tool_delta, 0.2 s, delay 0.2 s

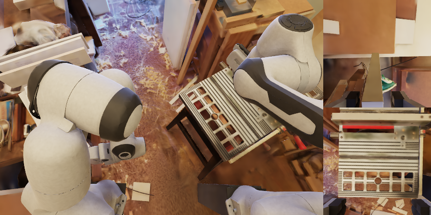R 288 586 318, 1 100 -1, 52 -1 -86, 77. L -351 807 81, -97 0 -23, 0 -100 -1, 36. Camera 852, 0 93 37, 100 0 0

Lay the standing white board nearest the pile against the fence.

R500500500500500500501 L500501490500500500502
